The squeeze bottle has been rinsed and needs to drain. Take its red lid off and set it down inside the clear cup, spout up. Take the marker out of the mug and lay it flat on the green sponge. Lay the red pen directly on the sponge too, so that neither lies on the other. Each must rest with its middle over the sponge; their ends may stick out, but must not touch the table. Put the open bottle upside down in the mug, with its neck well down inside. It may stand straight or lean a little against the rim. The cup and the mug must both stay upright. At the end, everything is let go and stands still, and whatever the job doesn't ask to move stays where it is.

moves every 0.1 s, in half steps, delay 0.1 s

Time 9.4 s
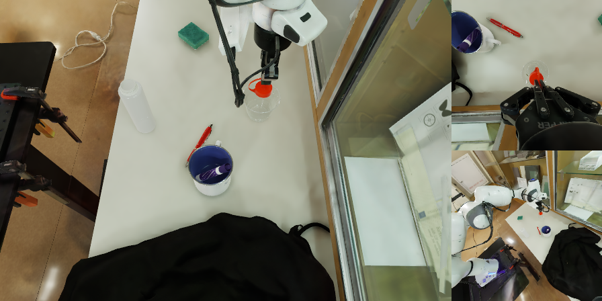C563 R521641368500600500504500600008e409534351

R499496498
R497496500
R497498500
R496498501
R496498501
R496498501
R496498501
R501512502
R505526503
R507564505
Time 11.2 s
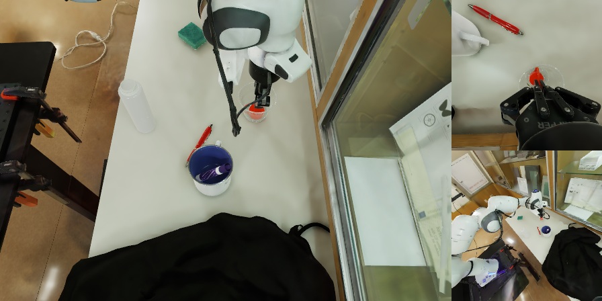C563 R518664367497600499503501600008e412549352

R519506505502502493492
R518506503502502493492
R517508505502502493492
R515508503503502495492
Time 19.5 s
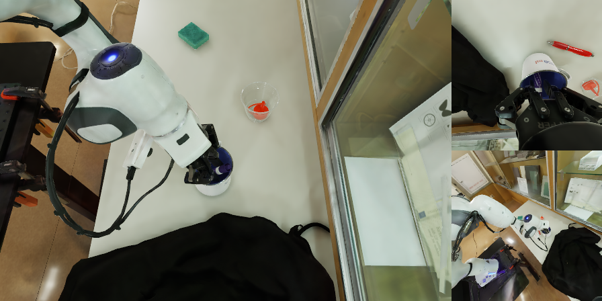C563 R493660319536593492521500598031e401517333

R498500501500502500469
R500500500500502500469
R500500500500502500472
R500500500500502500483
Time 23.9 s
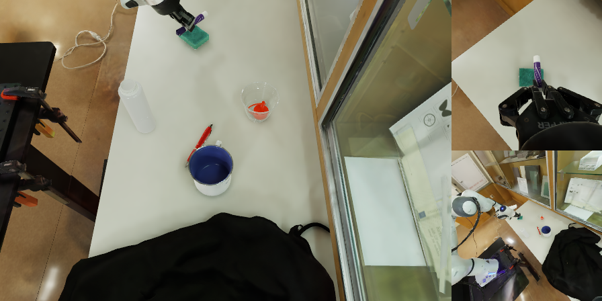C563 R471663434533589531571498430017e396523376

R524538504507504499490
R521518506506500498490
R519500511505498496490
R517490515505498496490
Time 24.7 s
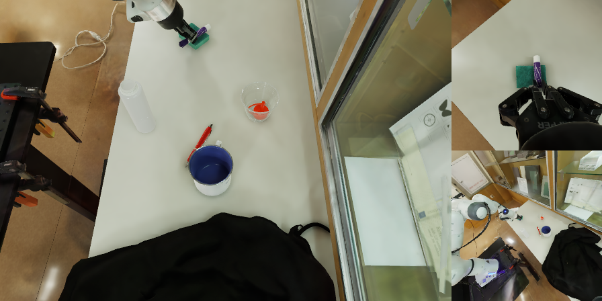C563 R472670433533589531569500427016e401531374

R512492506
R510494502
R504498502
hold
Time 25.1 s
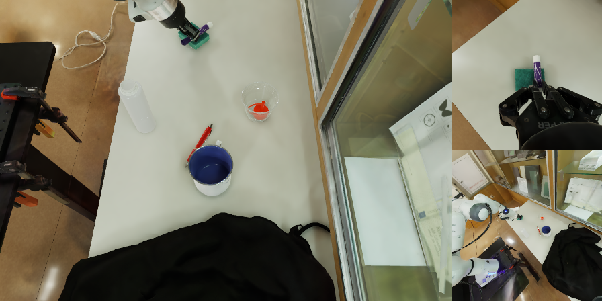C563 R474669434534588533570500428016e402531371

R497500505
R497500503
hold
hold
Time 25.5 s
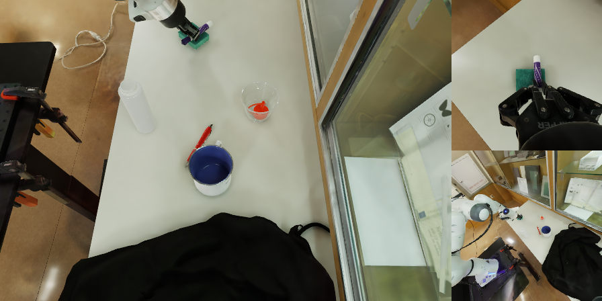C563 R474669434534588534570500429016e402531371

hold
R499500498498500501516
R499500498498500501516
R499500498498500501516
R500500500500500500508
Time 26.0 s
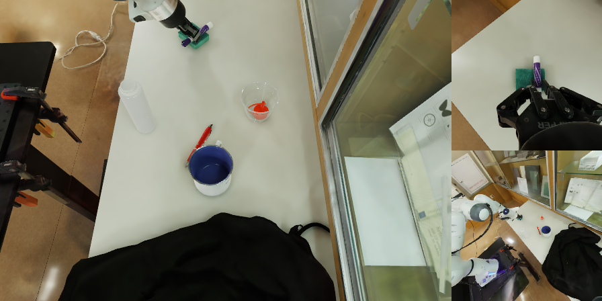C563 R474669434534588533570500429029e402531371

R500486500
R500476500
R500442490498502501500
R498410478
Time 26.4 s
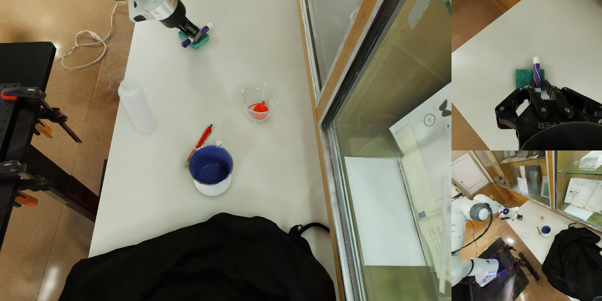C563 R475668434535588533570499429033e400529373

R495408443488498507500
R488418438488500510500
R483426396476500514500
R478444361464498519500
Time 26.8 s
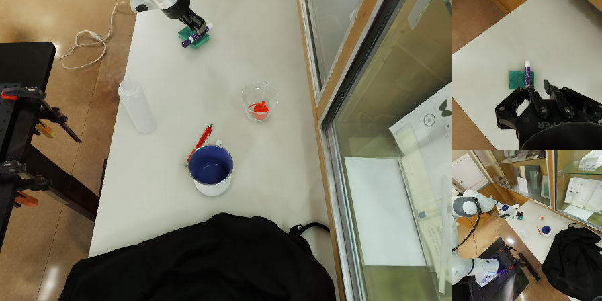C563 R479658429534589529572495431033e393521379

R475458332455496524500
R474474315447494527500
R473486311446494528500
R476496311447494530500
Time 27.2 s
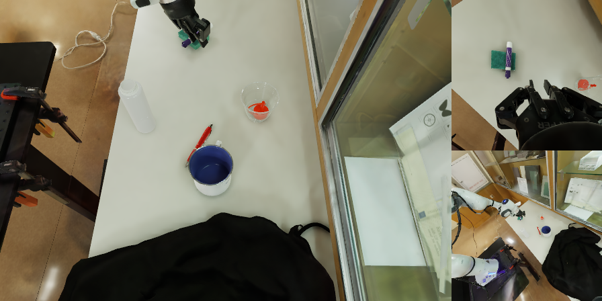C563 R480651407526596509576486436033e381513387

R481502315447494530500
R488510317448494531500
R494518317445492531500
R502526321447492533500
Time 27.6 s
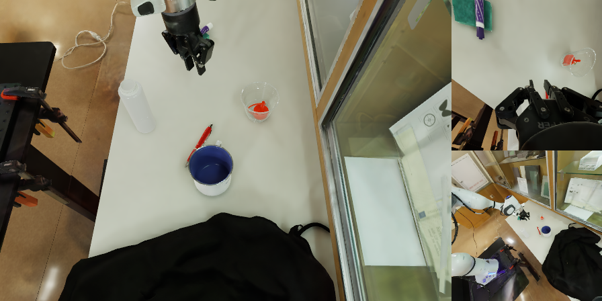C563 R479648380512598485581481445033e379514389

R509532323445492534500
R512546336454494529500
R513560348462494526500
R505568385475496520500
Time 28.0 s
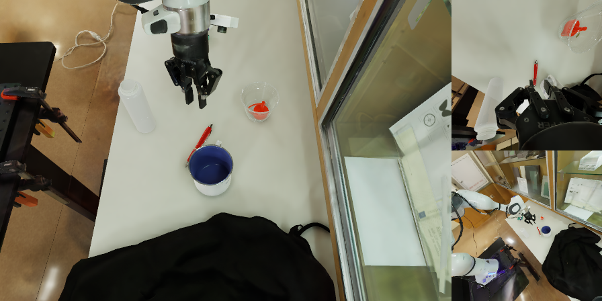C563 R481650355500592462586480453033e384522392

R499566419484498515500
R495548455492498512500
R494532479498498510500
R492520491499498508500
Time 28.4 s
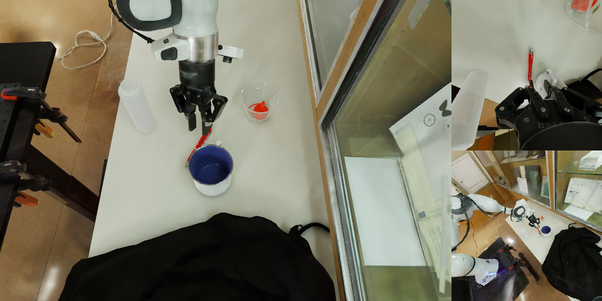C563 R482658344497588453587480456033e389530392

R489514493502500509500
R487512490502500509500
R484514490502500509500
R487514490502500506500
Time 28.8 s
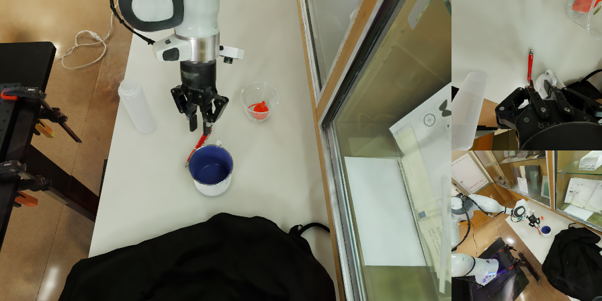C563 R482658344497588453588480457033e389531392

R492510493
R495506497
hold
R501498504
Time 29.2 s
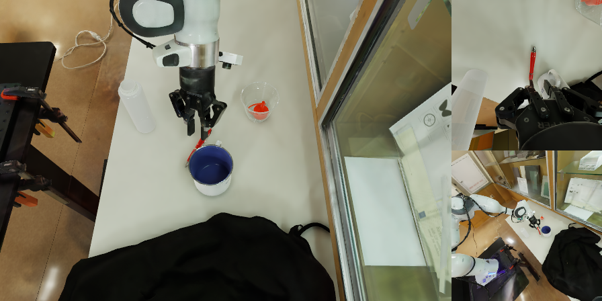C563 R481660342495588453588482456033e390532391

R499498506
R498496504
R498496501
R498496501
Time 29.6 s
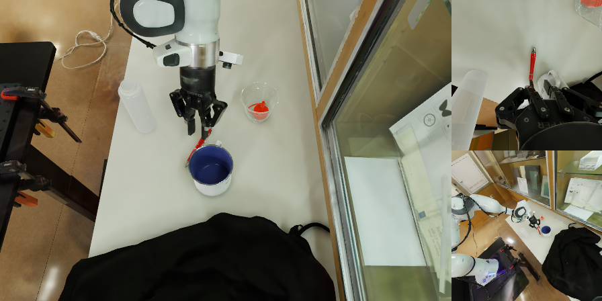C563 R481660343495588454588482457033e390532391

R498496501
R498496501
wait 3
R496500498
R496500498
R496500498
R497512497498502501493
R502524496498502501493
R502546496500502500493
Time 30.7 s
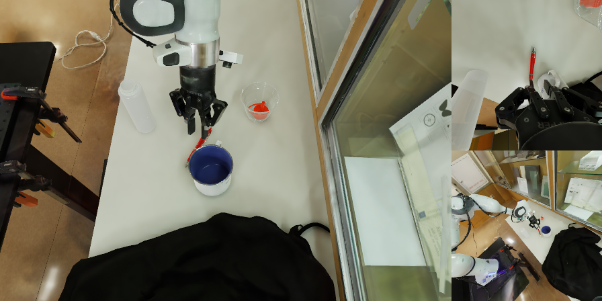C563 R481660343494589454588483456029e390532391

R505566493
R507570492
R514570492
R518558493
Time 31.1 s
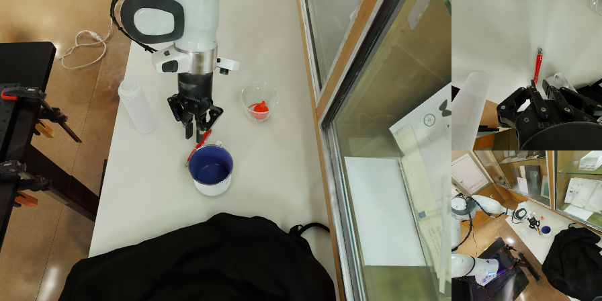C563 R478666342492589454589486456025e392534390

R520546496498500494500
R523534500499500493500
R523526500499500493500
R523522500499500493500
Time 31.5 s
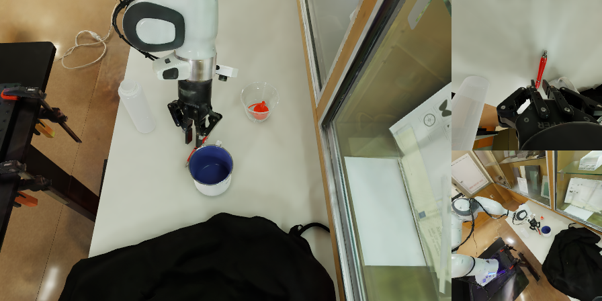C563 R477669342492588454589485457025e393536391

R523520500499502493500
R522520498499502493500
R520520499501502494500
R517520499
R512518498
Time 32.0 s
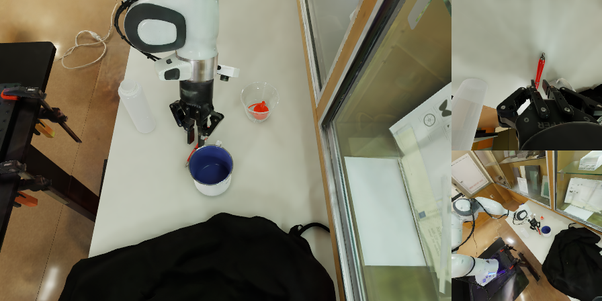C563 R479670342493588454588484456025e393538391

R507512499
R504504502
hold
R500494503
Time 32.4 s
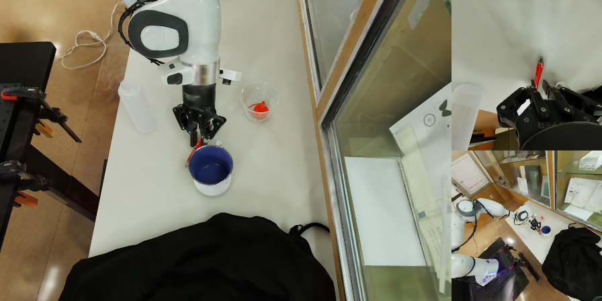C563 R480673342494588453588483456025e394540391

R498494501
R496494501
R494496499
R496496501
R496496501
R496496501
R496496501
R496496501500500500474
